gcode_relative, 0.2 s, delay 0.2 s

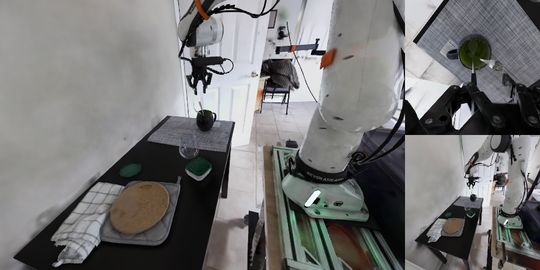R 478 -356 230, 2 -1 -100, 71 70 1, 45. Camera 208 414 479, 28 -80 -54, -95 -30 -4

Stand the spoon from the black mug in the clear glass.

G91 G1 X0.7 Y-0.6 Z-1.3 A0.0 B0.2 C0.0 S45.5
